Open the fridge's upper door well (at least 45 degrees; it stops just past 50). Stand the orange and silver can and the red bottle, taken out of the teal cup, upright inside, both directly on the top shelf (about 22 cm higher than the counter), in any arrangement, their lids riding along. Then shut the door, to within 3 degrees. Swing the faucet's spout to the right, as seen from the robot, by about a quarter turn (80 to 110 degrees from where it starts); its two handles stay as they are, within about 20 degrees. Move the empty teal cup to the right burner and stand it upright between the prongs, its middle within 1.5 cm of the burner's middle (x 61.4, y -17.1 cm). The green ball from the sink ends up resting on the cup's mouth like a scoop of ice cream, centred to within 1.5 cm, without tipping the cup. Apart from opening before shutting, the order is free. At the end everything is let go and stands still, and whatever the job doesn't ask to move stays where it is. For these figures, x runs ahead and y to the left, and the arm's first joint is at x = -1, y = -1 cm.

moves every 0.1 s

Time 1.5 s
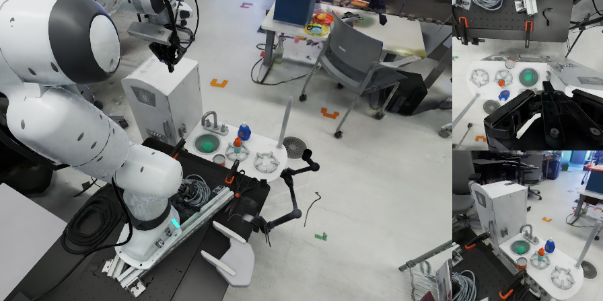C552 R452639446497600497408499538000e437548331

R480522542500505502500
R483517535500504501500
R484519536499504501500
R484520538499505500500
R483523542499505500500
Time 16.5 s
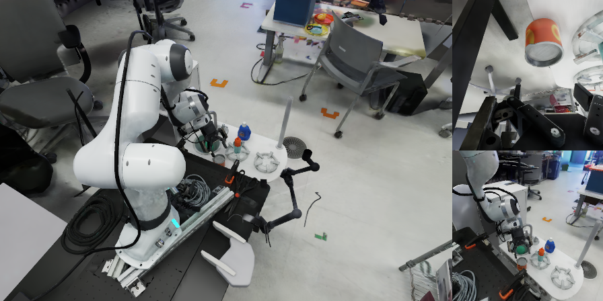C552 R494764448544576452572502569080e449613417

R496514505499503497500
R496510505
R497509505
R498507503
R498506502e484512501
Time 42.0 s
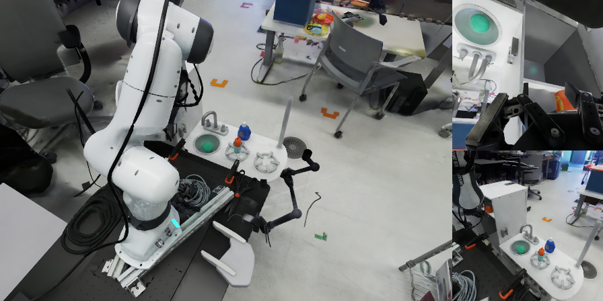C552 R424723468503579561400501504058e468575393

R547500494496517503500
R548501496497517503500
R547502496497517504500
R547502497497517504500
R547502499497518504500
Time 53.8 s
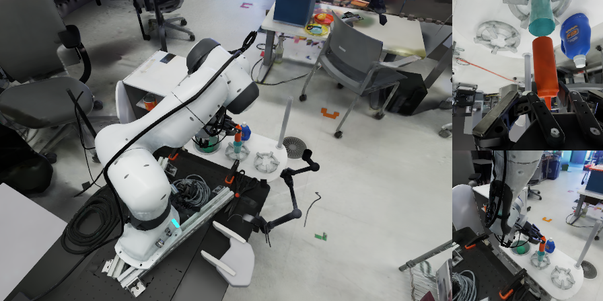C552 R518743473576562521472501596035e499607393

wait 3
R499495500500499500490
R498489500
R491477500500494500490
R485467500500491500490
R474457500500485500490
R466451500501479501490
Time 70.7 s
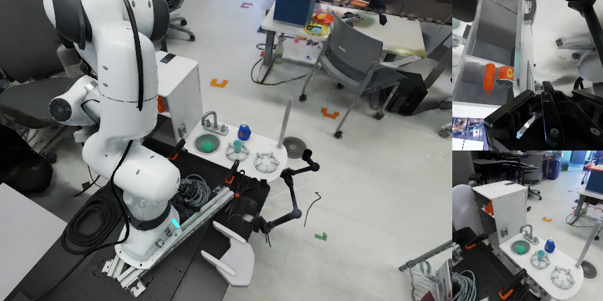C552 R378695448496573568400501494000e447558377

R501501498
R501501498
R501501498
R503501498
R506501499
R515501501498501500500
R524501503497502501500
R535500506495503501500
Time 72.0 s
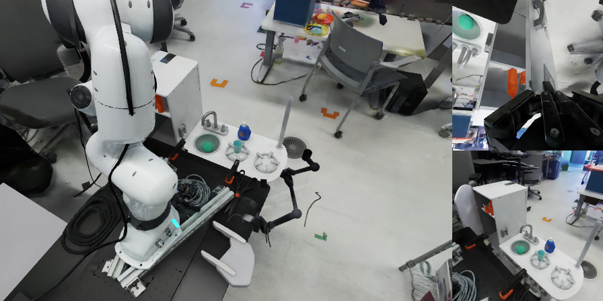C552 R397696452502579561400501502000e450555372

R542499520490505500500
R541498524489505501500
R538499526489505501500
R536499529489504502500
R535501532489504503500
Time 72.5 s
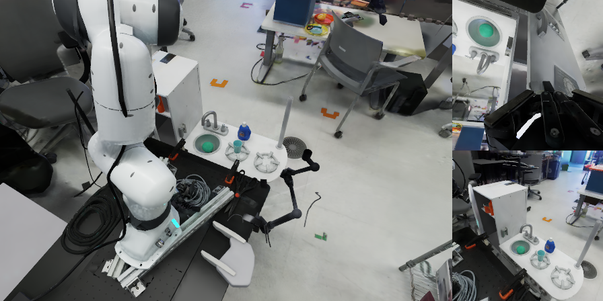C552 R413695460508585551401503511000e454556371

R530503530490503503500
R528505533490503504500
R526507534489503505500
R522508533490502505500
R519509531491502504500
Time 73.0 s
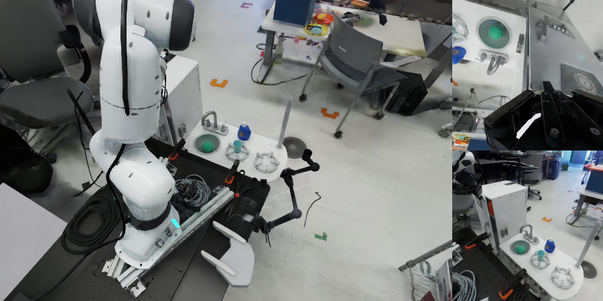C552 R424693472509590542402502517000e460558374

R514510525493501503500
R510511520494501502500
R506511513495500502500
R505510509496499502500
R504509506496499502500
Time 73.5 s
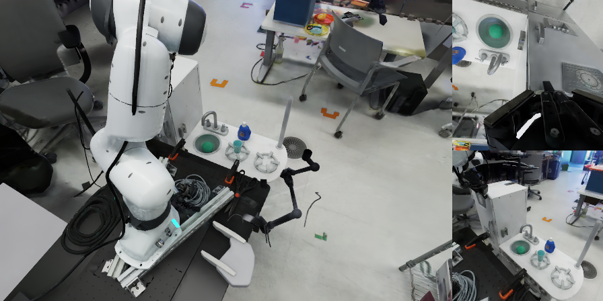C552 R426694477508592539402501519000e464561378

R504508504496499501500
R504506499497499501500e507504504
R504505496497500501500
R509504487496500501540
R515502477495499501540
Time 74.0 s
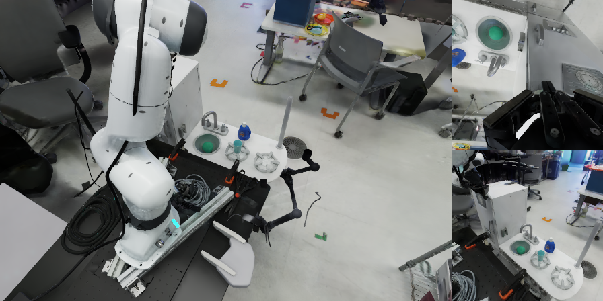C552 R427695477508592538402500519008e465561377

R527502470493499501540
R534501467492499501540
R534500470493499501540
R532501475493498502536
R527502480493498502526
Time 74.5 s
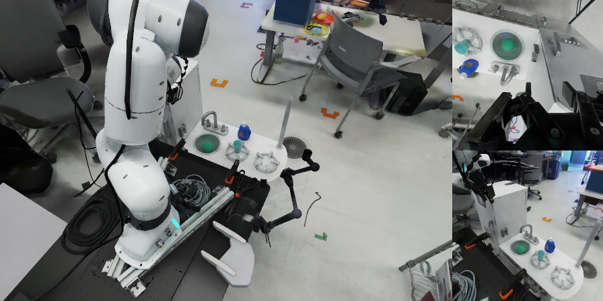C552 R438695469508595530402501520055e466558371

R522502485494498502517
R518502488495498502508
R514502490495498502500
R511502491496498502500
R509503491496498502500
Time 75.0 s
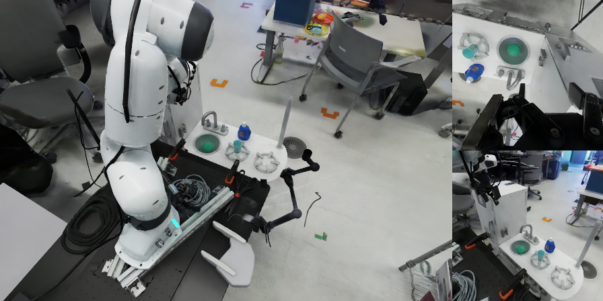C552 R444695466506596526402501520068e468558368

R509503491496498501500
R509503492496498501500
R509503492495498501500
R508503493496499501500
R505503494496499501500
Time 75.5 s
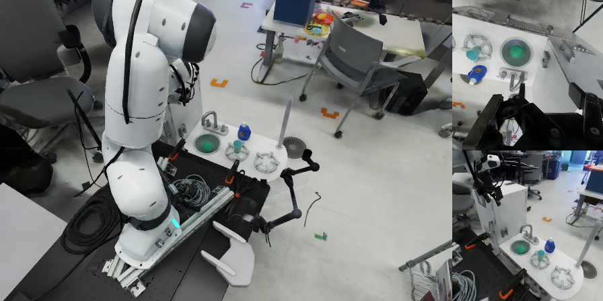C552 R448695465506597525402501520068e469558367

R502503494497499501500
R500503494497498501500
R500503495497498502500
R500503495497498502500
R500503496498499502500
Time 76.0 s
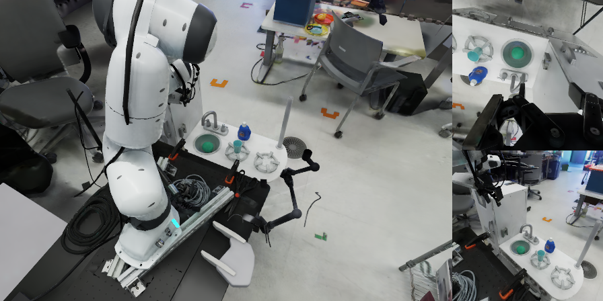C552 R448695464506597523402501519068e470558367

R500503498
R499503499
R498502500
hold
hold
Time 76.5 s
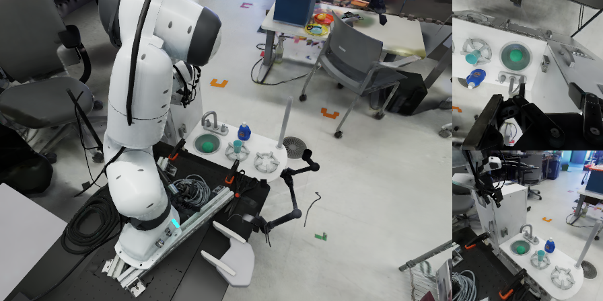C552 R448696464504597522402500518068e472558367

R501499502
R501498502
R501498502
R501498502
R501498502
R501498501
R501499501
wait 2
R503500503499501500500e501501502
R509502512499503503500e507506507
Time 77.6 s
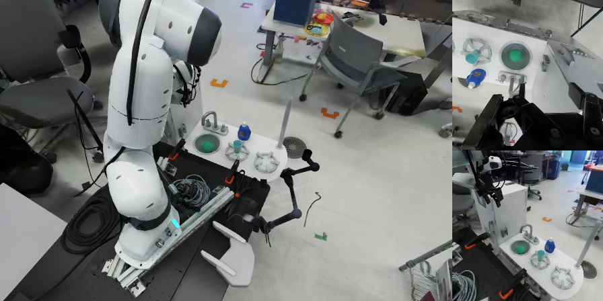C552 R448696464504597522402499519068e473559368

R518507524499505507500e517514514
R529518536498507512500e528526525
R541536543496509516500e539540537
R553558545495511519500e546554548
R564582540493512518500e546568557
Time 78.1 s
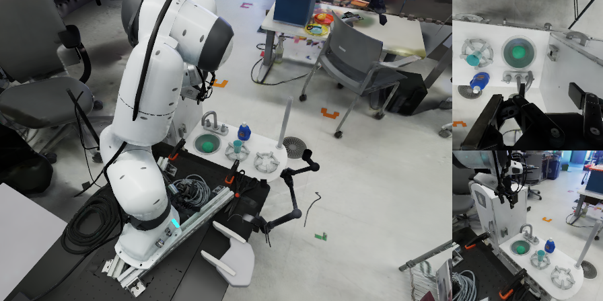C552 R464702475494598518406488532068e479566374

R573605531492512516500e542579562
R551587521495508511500e529564549
R556596511494507507500e520568549
R564601502494506502500e510570549
R579607493494505498500e502573549
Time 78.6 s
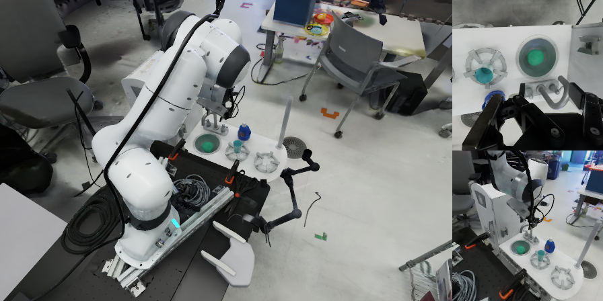C552 R489733478483598510413480546068e489587390

R560582495496503496500e500558538
R560579491496501494500e497558534
R557570489497500492500e493554530
R557562487497499491500e490549527
R546549490498498492500e491541522
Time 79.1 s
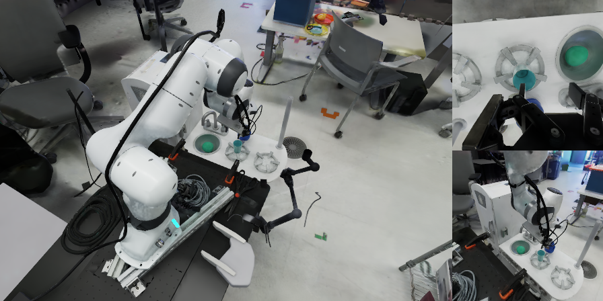C552 R511756472487599505414487549068e489603400

R529534495499498494500e493529515
R516522498499498495500
R509515499500498496500
R507512498500498496500
R507512496499499497500
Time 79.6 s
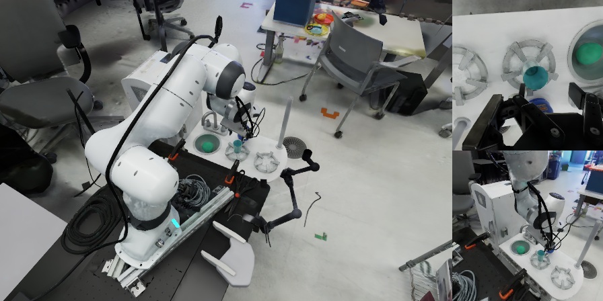C552 R514760473490599505413489548068e488608403

R507513494499499497500
R506512495
R504509497
R502505499
hold
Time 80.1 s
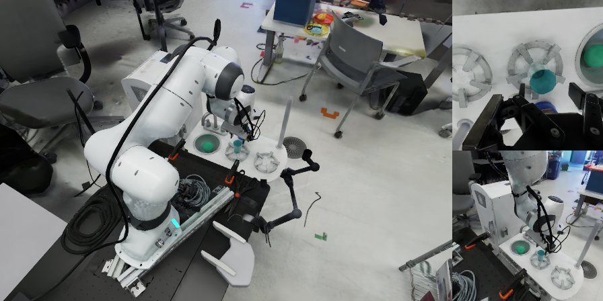C552 R516764471492600504413491548068e487610404

hold
R500498501
R499498500
R499498499
R499499499
R499499499
R499499499
R499499499
R499499499
R499499499
R499499499
R499499499
R499499499
R499499499
R499499499
R499499499
R499502498
R498505498
R498512498
R497519498
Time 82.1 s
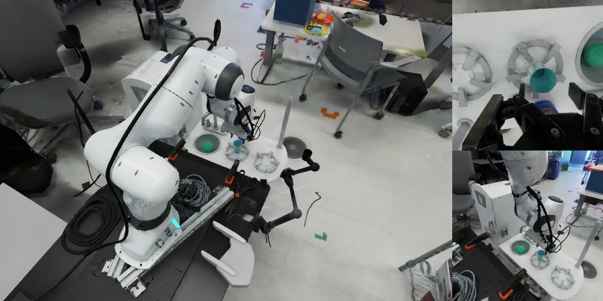C552 R516764471492600504413491548068e487611404

R497527499
R498533501
R500532504
R502529507
R503522509
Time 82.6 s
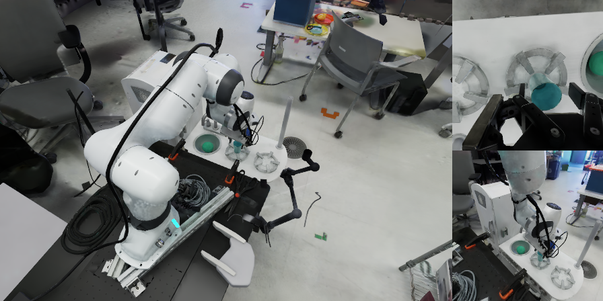C552 R514772469491600502413491548068e487617405

R504516509503500498500
R504510509503500498500
R504508508
R503507508
R503507508
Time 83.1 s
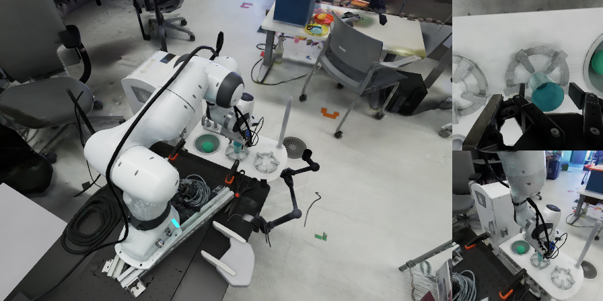C552 R515774470491600503413491548068e487619405

R502506506
R501505504
R501503502
hold
R501499500500500500460
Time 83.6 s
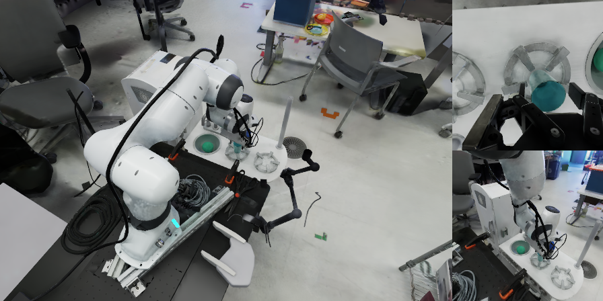C552 R515776472492600504413491548066e487621406

R501498499499500500460
R500499499499500500460
R500499498499500500460
R499499498499500501460
R499499498499500501460
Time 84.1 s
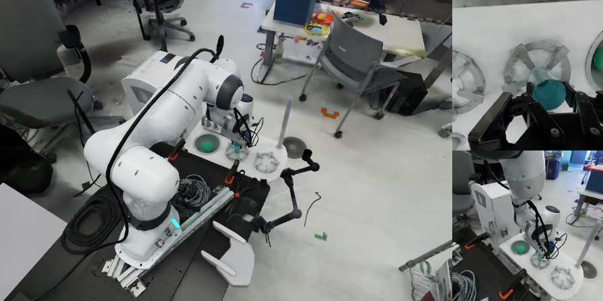C552 R516776472493600505413491548049e487621406

R499499498499500501460
R499499498
R499499498
R499499498
R499499498
R500496498
R500492498
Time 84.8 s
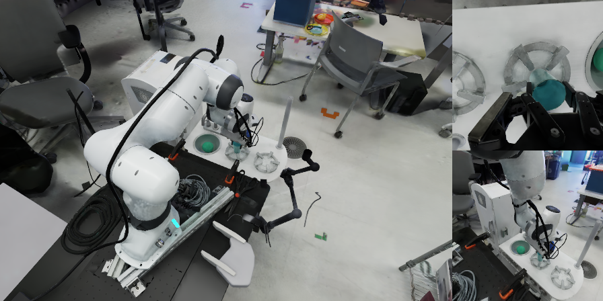C552 R515776472492600504413491548049e487621406

R500483498
R500475499
R504467496
R507461491
R518464484
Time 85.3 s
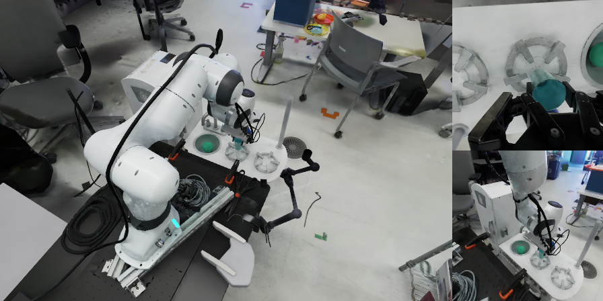C552 R517769473492600504413491548049e488616404

R528469477
R536480471
R540489469
R538495471
R538498473
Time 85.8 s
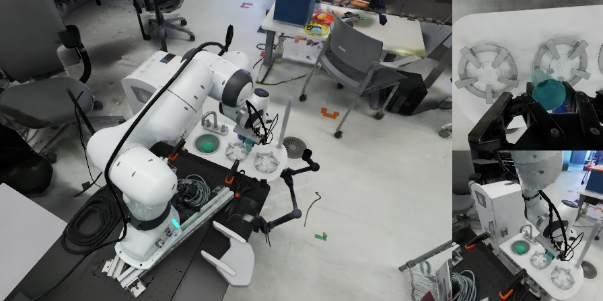C552 R532764464492600504413491549049e494612399

R538500476
R537500481
R536503484
R533506487
R529509490
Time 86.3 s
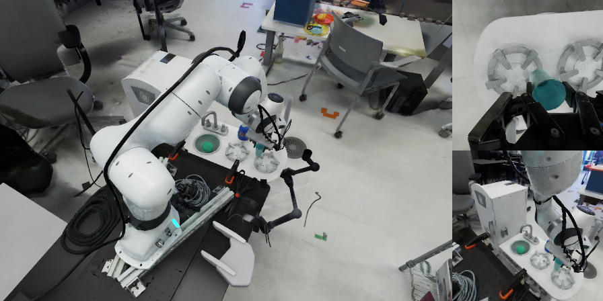C552 R544764456491600504413490549049e500613394

R524510493
R520511495
R516511496
R514510497
R513509498
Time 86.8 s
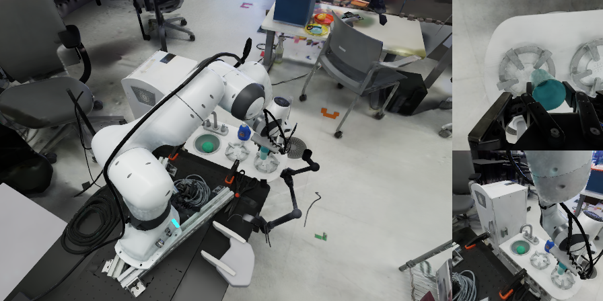C552 R550766453491599504413490549049e502616392

R514508498
R514508497
R514509497
R511508497
R509506499
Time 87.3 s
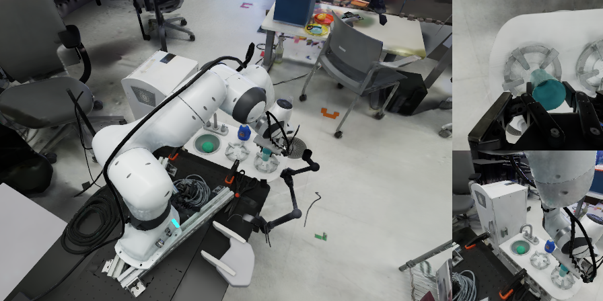C552 R552768452491599504413490549049e503618392

R507505500
R506503501
R505503500
R505503500
R504503500
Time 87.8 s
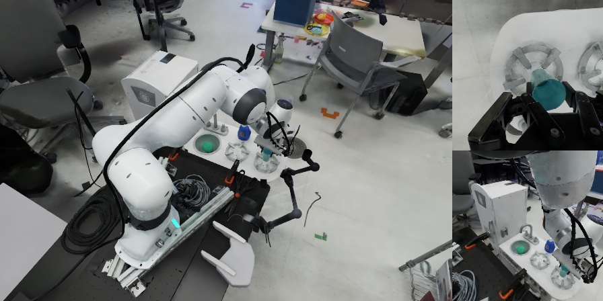C552 R553768452491600504413490548049e504619392

R503503500
R502502500
hold
hold
R499499502
